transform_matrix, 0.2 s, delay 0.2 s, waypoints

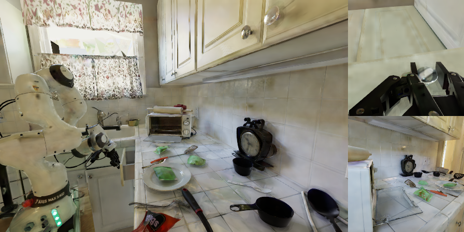R 326 295 -138, 40 4 -92, 33 93 18, 31. Camera 130 -728 368, 55 82 -15, 83 -56 -2
matrix: -0.857 0.329 0.396 0.326 0.373 0.927 0.037 0.295 -0.354 0.180 -0.918 -0.138; gripper: 0.031

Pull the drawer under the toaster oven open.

matrix: -0.869 0.327 0.372 0.248 0.368 0.929 0.044 0.324 -0.331 0.176 -0.927 -0.138; gripper: 0.001
